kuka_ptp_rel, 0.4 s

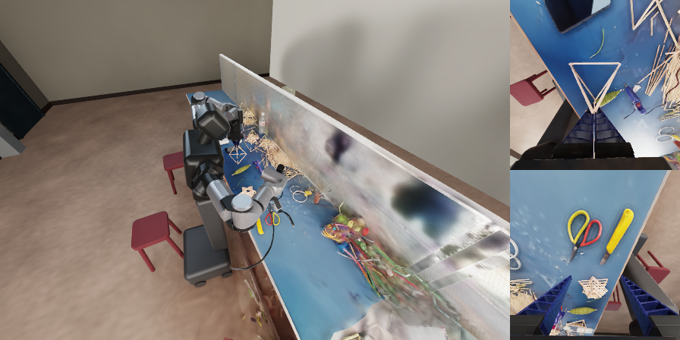R joints -53 -93 44 -122 -105 76 29, 273 -254 130, -5 17 -98, -97 -26 0, 95. L joints -74 112 -63 -132 109 77 -29, 243 312 173, 0 -1 -100, 98 -22 0, 4. Camera 28 -843 993, 22 70 -68, 95 -31 0

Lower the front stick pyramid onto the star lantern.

R: GRIP(95.8)
L: PTP_REL {A1 -4.85, A2 -7.92, A3 4.21, A4 -3.52, A5 1.12, A6 5.01, A7 -13.32}
L: GRIP(0.0)
